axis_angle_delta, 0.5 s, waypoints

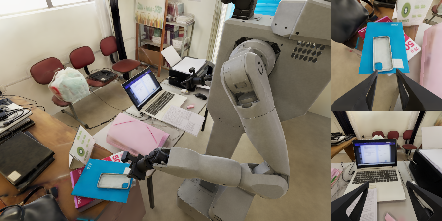R 449 -249 241, 93 1 -36, 0 -100 -1, 89. L 304 527 171, 63 31 -72, 45 -89 1, 44. Camera -76 785 939, 42 -62 -66, -82 -57 1

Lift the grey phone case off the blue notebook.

right position: 0.1 0.1 0.2
left position: -2.4 4.8 -1.2; rotation: -0.24 0.62 0.75 6.1; gripper: 3.8
